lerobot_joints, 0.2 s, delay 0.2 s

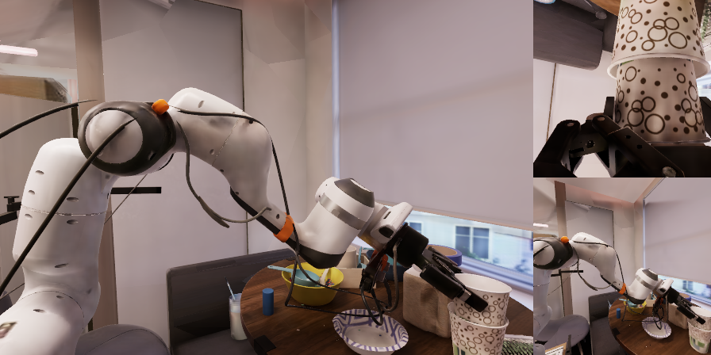R joints -12 12 -3 -109 -77 142 100, 685 -281 143, 43 -73 -53, 85 52 -3, 75. Camera 132 -539 392, 45 89 -6, 89 -45 -1
{"j1.pos": -12.4, "j2.pos": 12.2, "j3.pos": -2.9, "j4.pos": -108.7, "j5.pos": -76.9, "j6.pos": 142.5, "j7.pos": 99.8, "grip.pos": 86}

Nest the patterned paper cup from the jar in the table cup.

{"j1.pos": -12.7, "j2.pos": 12.0, "j3.pos": -3.2, "j4.pos": -110.4, "j5.pos": -78.6, "j6.pos": 144.4, "j7.pos": 102.3, "grip.pos": 86}
